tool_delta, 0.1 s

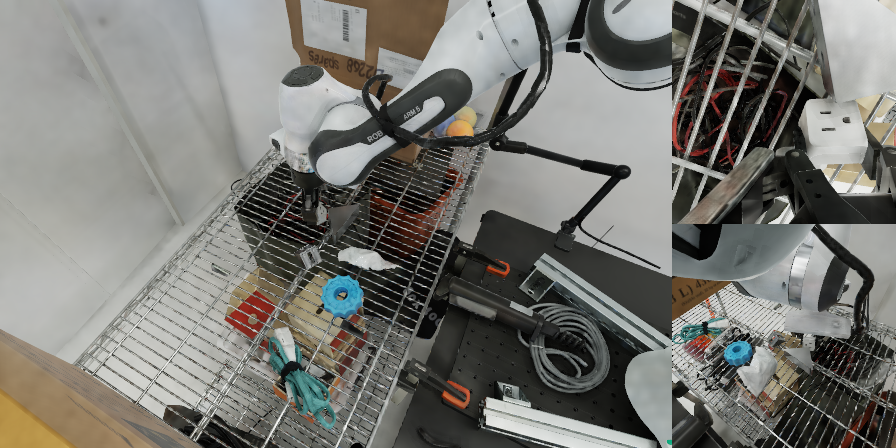R -53 673 546, 1 100 -2, -4 -1 -100, 40. Camera 693, 0 79 61, 100 0 0

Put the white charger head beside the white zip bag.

R494499496502499500460
